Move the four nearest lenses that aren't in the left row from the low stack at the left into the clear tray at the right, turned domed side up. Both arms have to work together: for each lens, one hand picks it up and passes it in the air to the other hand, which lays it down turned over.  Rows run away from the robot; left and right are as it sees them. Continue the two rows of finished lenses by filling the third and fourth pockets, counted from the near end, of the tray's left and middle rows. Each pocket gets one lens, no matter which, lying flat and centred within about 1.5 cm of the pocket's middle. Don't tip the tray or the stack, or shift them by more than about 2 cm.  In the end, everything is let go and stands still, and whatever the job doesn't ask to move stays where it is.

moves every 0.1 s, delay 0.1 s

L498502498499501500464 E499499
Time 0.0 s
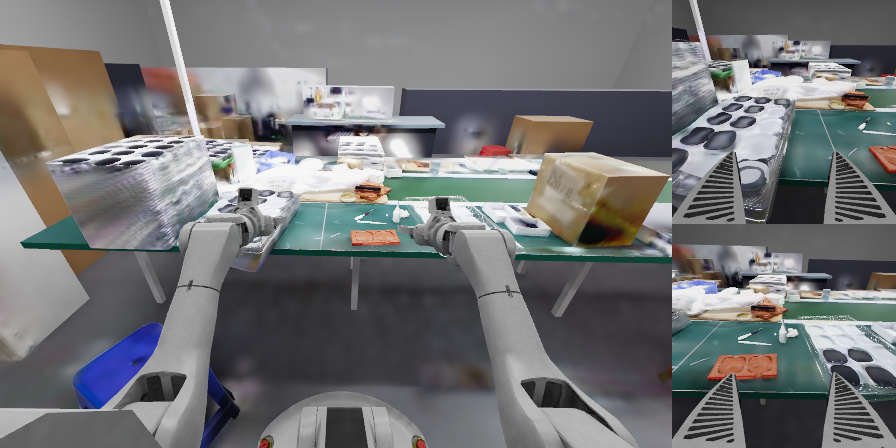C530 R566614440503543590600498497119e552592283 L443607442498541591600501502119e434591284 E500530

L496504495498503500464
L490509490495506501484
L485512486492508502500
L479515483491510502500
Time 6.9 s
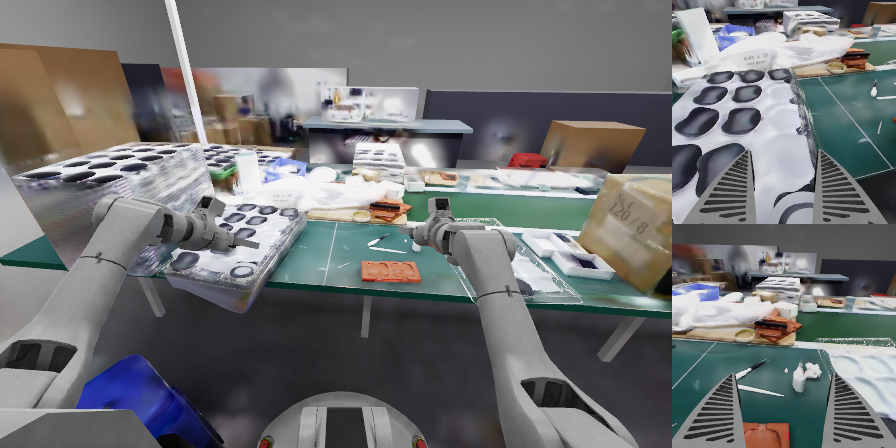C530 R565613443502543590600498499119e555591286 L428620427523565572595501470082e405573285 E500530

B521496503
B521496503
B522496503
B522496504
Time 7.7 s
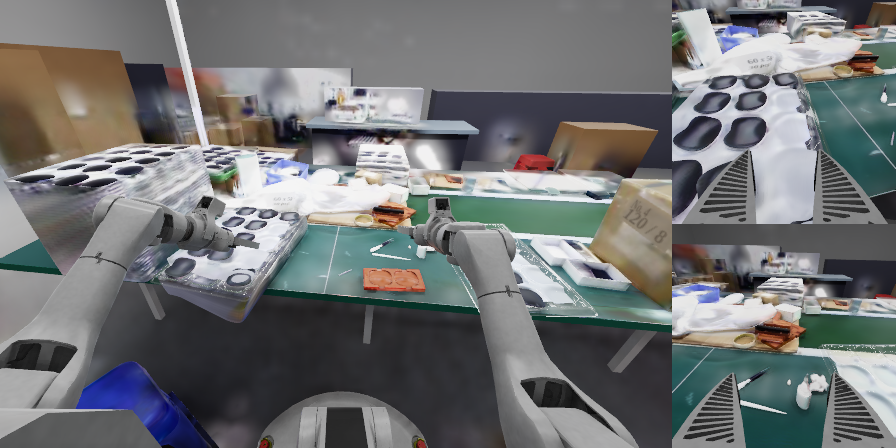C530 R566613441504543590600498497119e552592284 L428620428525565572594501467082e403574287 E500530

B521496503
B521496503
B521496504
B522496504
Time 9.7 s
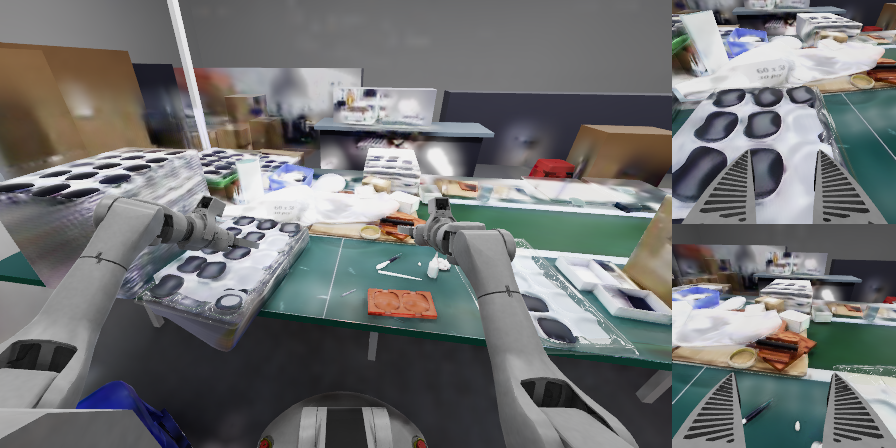C529 R565613444503543590600498498119e552591288 L427619430524565572595501468082e403573289 E500530

B521497504
B521498504
B522498504
B522498503
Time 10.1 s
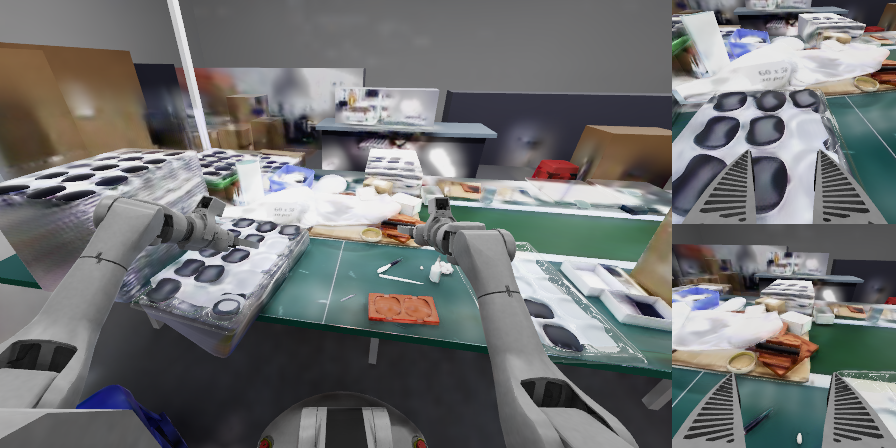C530 R567616441502543590600498499119e556594284 L429623425523565572595501469082e407576283 E500530

B522498503
B522498503
B522498504
B522498504
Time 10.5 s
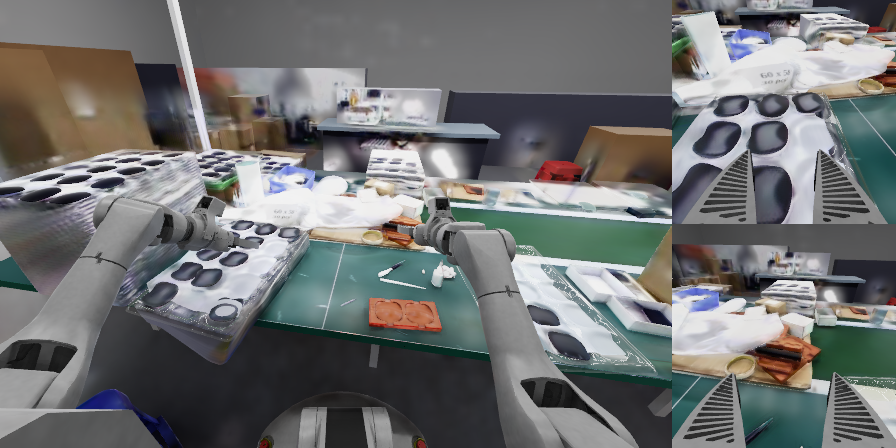C529 R566611440504543590600498496119e551589284 L428618429525565572594501467082e402571287 E500530

B522499504
B522499504
B522499504
B522499503
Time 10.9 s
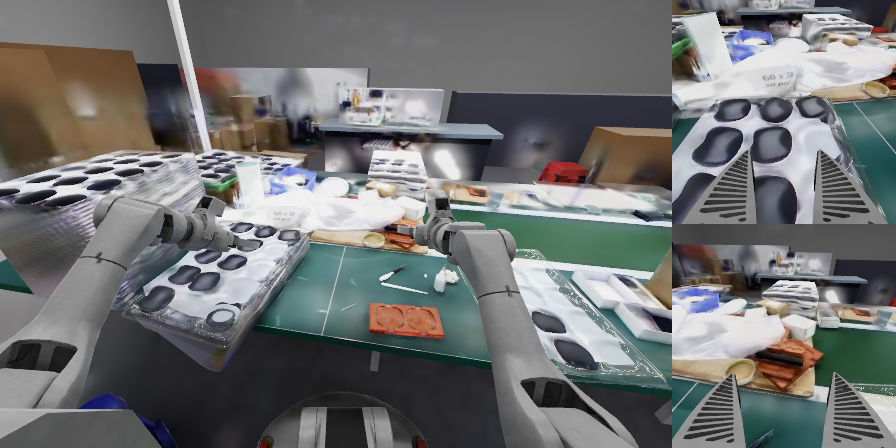C530 R563617441503543590600498497119e550595284 L426624428524565572595501468082e401577286 E500530

B522500503
B522500503
B522500504
B522500504
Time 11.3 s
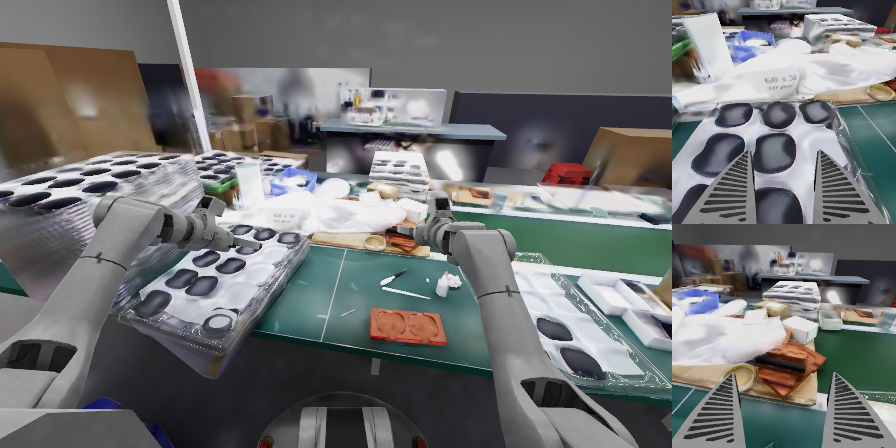C530 R568614438505543590600498496119e552592282 L430621427525565571594501466082e403574286 E500530

B522500504
B522500504
B522500503
B517500502
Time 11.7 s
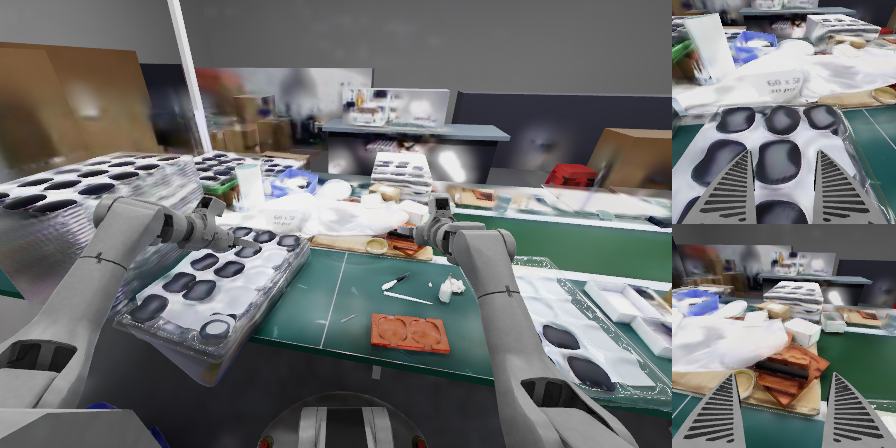C530 R567612440503543590600498498119e554590284 L429619426524565572595501468082e405572285 E500530

B512501501
B507501501
hold
hold
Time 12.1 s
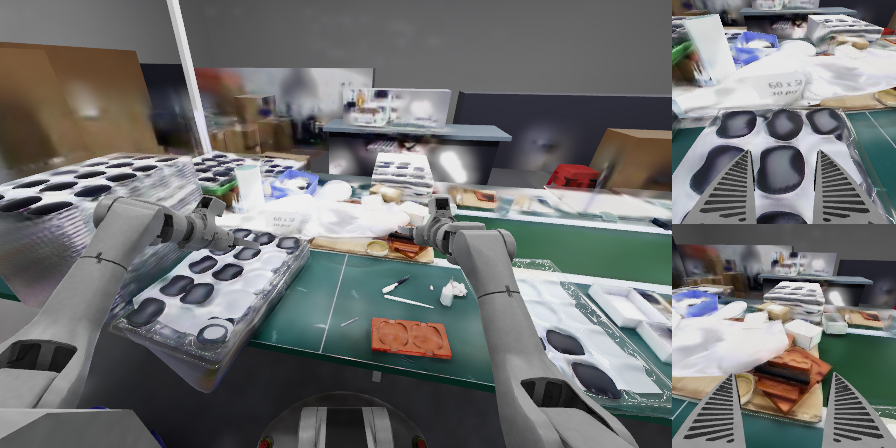C530 R568613442503543590600498498119e555591285 L431620428524565572595501468082e406573286 E500530

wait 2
L500505502500502500500
L501511504500504500500
L500512506500505500500
L499512506500505500500
